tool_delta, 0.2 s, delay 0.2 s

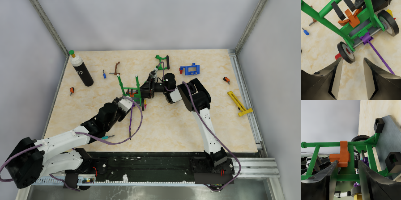R -102 873 545, -100 1 5, 1 100 -3, 36. L -178 835 438, 33 43 84, 76 40 -51, 39. Camera 946, -3 87 49, 100 4 0

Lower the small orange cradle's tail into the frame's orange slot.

R517491479497503489504 L500500500500500500499
